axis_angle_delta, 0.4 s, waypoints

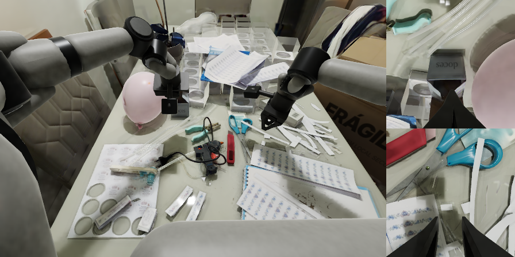R 506 -180 82, 9 14 -99, 83 -55 0, 26. L 580 122 140, 33 0 -94, 1 100 0, 0. Base. Camera 63 61 525, 70 0 -72, -1 -100 -1

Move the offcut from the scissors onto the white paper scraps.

right position: 0.0 0.0 0.0; rotation: -0.11 0.76 -0.64 0.2; gripper: 2.6
left position: 0.0 0.0 0.0
base: 0.8 0.0 0.0
